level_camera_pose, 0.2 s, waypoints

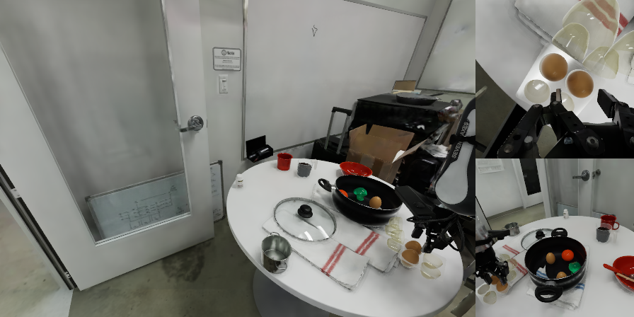R 595 514 425, 0 100 -1, 27 1 96, 51. Camera 582, 0 45 89, 100 -1 0
R649629356500600499527501596051

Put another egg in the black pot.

R649633358500600500528500596051
